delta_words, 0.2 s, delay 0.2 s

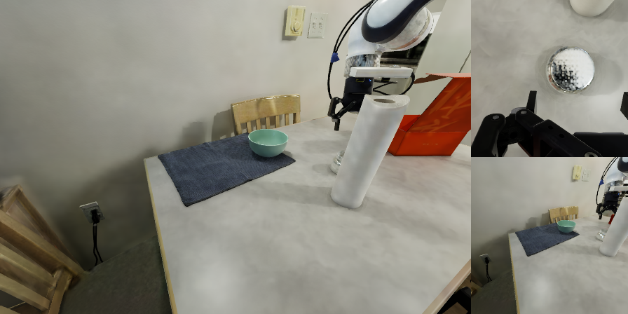R 369 243 559, -5 94 -34, -99 0 13, 88. Camera 373, -1 51 86, 100 2 0

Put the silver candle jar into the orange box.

R left 4 down 21 near 16 tipaway 0 close 1
